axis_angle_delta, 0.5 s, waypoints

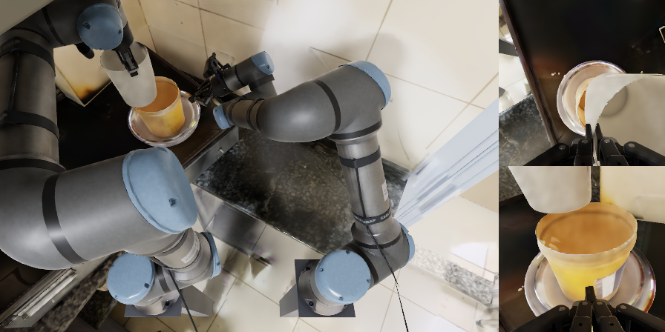R 623 180 333, 0 84 -54, 100 -5 -8, 0. L 532 303 550, 12 7 -99, 84 52 14, 6. Camera -109 -37 1134, 49 1 -87, 0 -100 -1

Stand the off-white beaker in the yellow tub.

right position: 0.0 0.0 0.0
left position: 1.7 -1.4 0.1; rotation: 0.01 -0.17 -0.98 0.6; gripper: 0.0
